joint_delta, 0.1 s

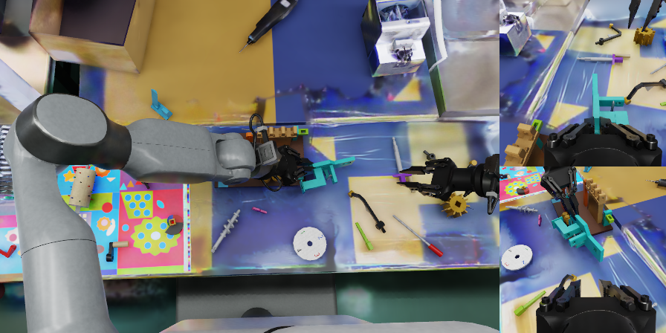R joints 16 0 -85 93 45 8 -47, 367 -343 150, 23 63 -74, 94 -35 -1, 29. L joints 156 75 -74 -89 -82 0 -3, 414 -140 103, 15 -70 -70, -98 -20 -1, 10. Camera 136 23 1135, 26 -1 -96, -3 -100 0

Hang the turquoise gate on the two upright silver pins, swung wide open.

R500500500500500500500501 L507503502508502497501490
